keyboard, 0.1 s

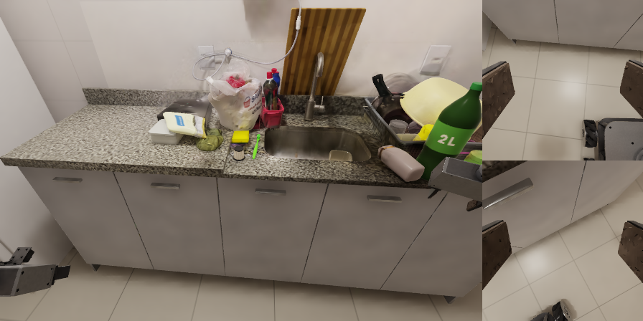R 570 454 451, 28 86 42, 83 0 -56, 78. L -460 520 286, -4 83 56, 100 3 3, 78. Base. Camera 716, 0 58 82, 100 1 0

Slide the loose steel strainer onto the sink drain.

B 4 0 0.5
